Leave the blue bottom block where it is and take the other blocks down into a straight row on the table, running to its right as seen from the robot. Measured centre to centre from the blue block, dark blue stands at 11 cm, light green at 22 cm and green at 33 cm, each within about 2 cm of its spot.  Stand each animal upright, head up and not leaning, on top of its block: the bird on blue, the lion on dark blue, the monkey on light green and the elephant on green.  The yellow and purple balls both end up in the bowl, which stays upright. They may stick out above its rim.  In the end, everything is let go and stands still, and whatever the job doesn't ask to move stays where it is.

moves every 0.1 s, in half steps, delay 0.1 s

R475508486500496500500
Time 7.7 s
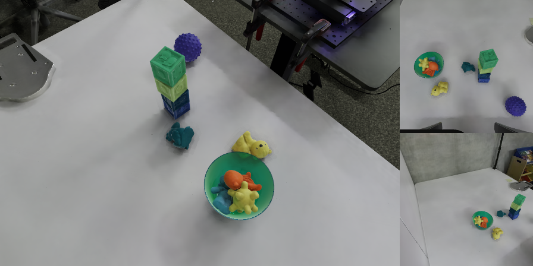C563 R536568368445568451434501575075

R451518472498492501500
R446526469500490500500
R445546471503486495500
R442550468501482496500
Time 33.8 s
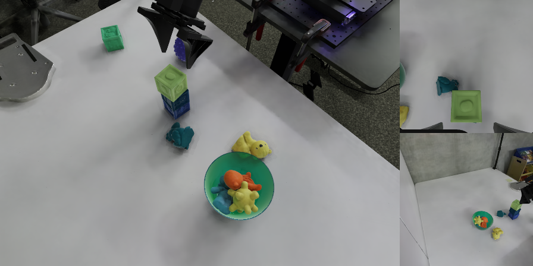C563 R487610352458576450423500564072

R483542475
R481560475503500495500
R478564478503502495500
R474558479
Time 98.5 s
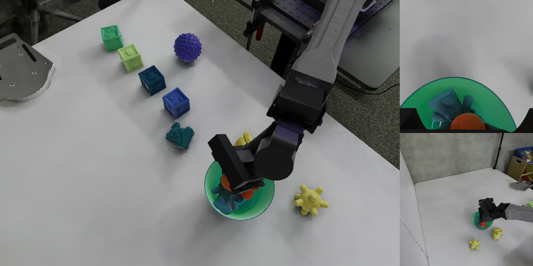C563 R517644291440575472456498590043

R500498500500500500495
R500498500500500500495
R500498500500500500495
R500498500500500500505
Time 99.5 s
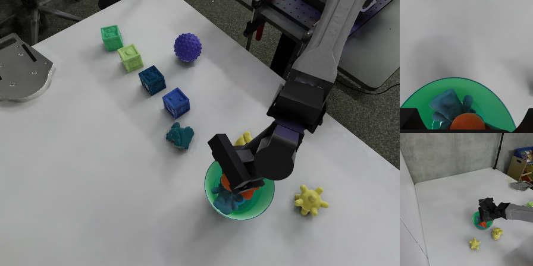C563 R517644291440575472456498590042

R513436480493498504500
R516426477491496504500
R517410473488496505500
R518398469486496507500
R512388466484496508500
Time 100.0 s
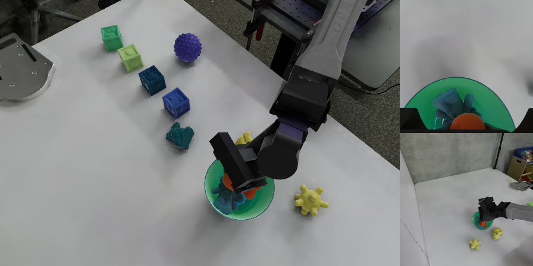C563 R518641291440575472455498589042

R506384466481498510500
R503392470482498508500
R501398471482498508500
R500406473484498508500
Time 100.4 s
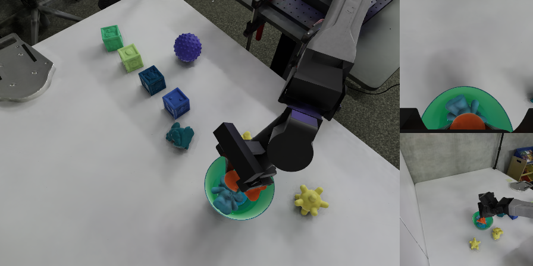C563 R517631288439572467455502589042

R502412474484498508500
R503424478486498507500
R505434481488498505500
R506440483488498505500
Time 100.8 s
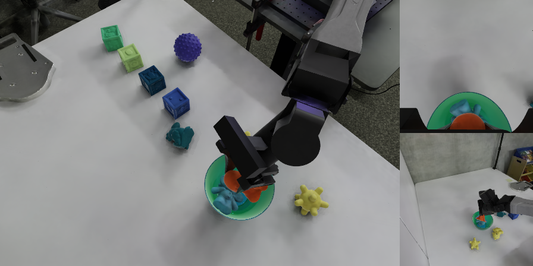C563 R517627287438570465455504589042

R506442483488498505500
R508444485491498504500
R509448488493498504500
R509456490493498503500
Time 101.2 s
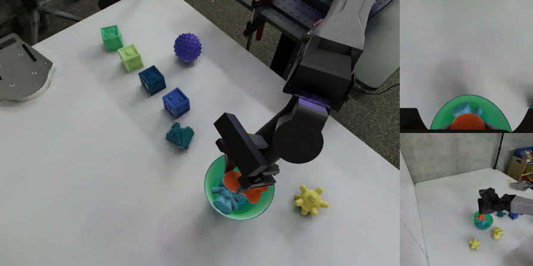C563 R516624286437568464455506589042

R508472492
R505492497
R501510502
R501514504
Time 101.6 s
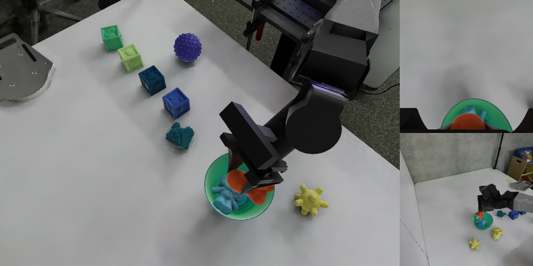C563 R517618284436566461454508588042

R501514504
R501514504
R501514504
R501514504
R501514504
R501514504
R501514504
R472504512499496498500
R444496518492492498500
R443488515490492498500
R426476528490492500500
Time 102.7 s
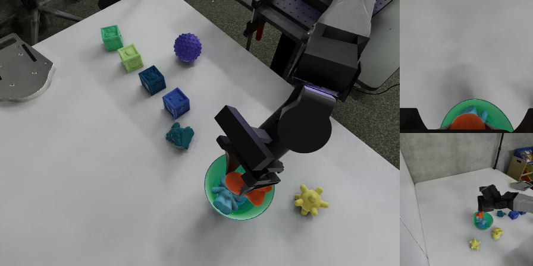C563 R515620284439567458451510587042

R418462526485488503500
R418456524483484504500
R442454517487486503500
R442450519486486505500
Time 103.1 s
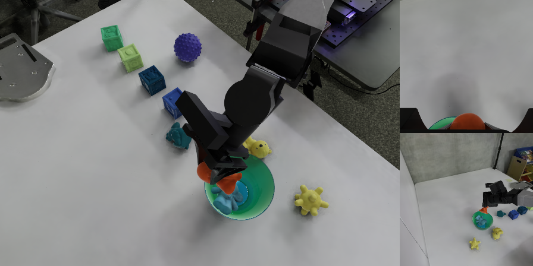C563 R502621290440565453449515585042

R436448520484484508500
R428448524481480510500
R443454523486484509500
R439456533487486511500
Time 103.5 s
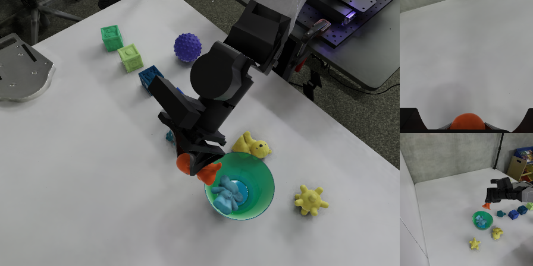C563 R492618293443560445444520580042

R438454535487484513500
R434450536484482515500
R448452529489486512500
R444452536489486514500
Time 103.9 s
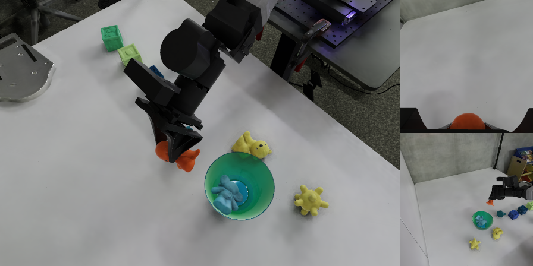C563 R482617299444555438439523576042

R441450540488484518500
R438450545485482521500
R451456540490486516500
R450458546490486518500
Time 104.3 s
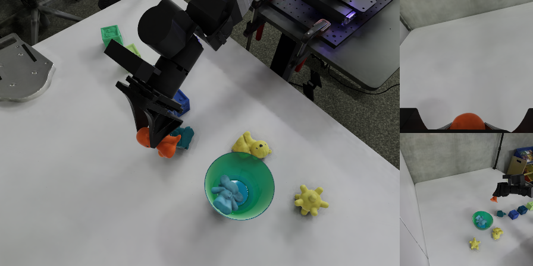C563 R473615306445547432433523570042

R448454547489484522500
R446456553488482524500
R459458544491486519500
R457462551493488521500
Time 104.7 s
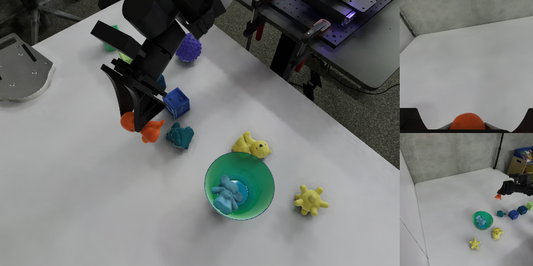C563 R464614314445539426427521565042

R456464555492486525500
R454466563492484527500
R463466551495488521500
R463472559497488522500
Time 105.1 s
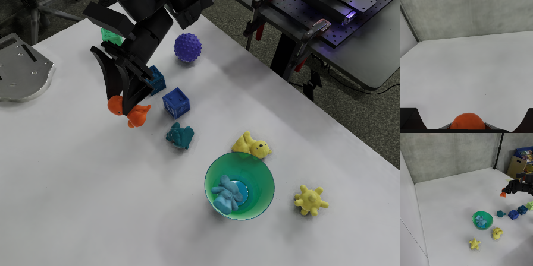C563 R457612323446531422422517560042

R464476563496486526500
R465480570495484528500
R473486555497488520500
R473492563499490522500
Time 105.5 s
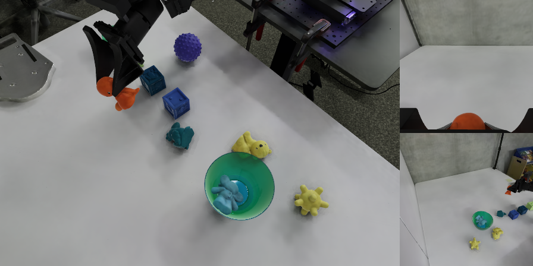C563 R451610333447522418417509556042

R476500566500488525500
R478510575500486527500
R484512560502488519500
R484520568504490519500
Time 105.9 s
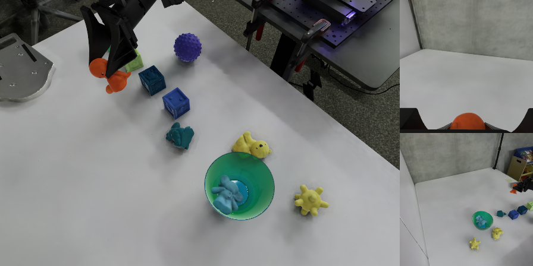C563 R446607343449513415414499552042

R487530571503488521500
R490536578504486526500
R491540564504490517500
R496558571507492514500
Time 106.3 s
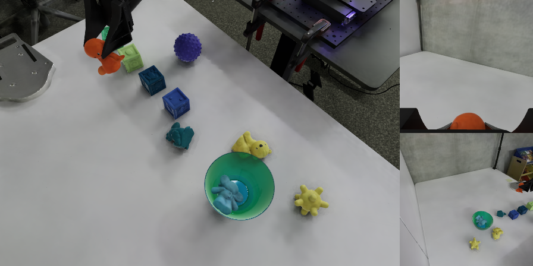C563 R443604354451505413413486548042

R501568572506490516500
R504570579508488520500
R503568564505490512500
R506566569507492514500
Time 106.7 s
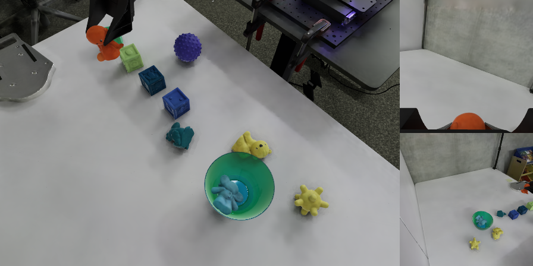C563 R441606365454501411414474544042

R512564573508492518500
R516566578509490521500
R513564565507492514500
R516570561507492512500
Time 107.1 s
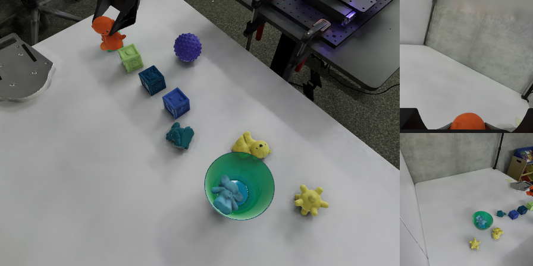C563 R442609377457497410417462540042

R519568552507492512500
R520568546507492512500
R518566543506494508500
R514558536505496503500
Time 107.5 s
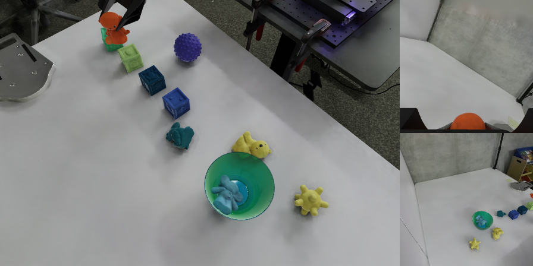C563 R443613385461496408419453537042

R511558523
R507556512
R507560506
R504560507
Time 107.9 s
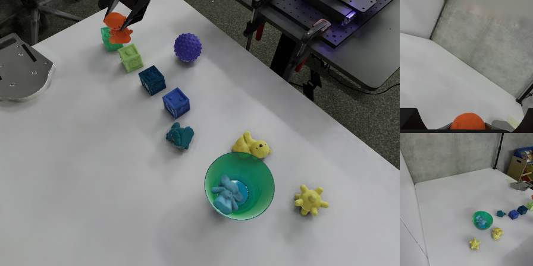C563 R445617388462497408420451535042

R503554507
R500548508
R498544508
R496536507
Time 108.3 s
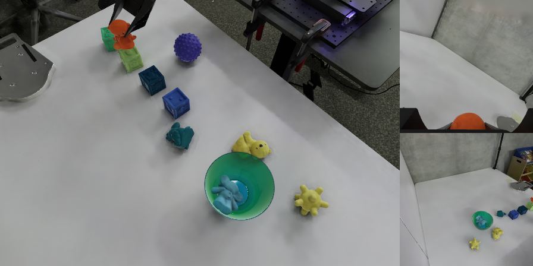C563 R446622388462498407419453534042

R494528507
R492520508
R492516508
R492516508
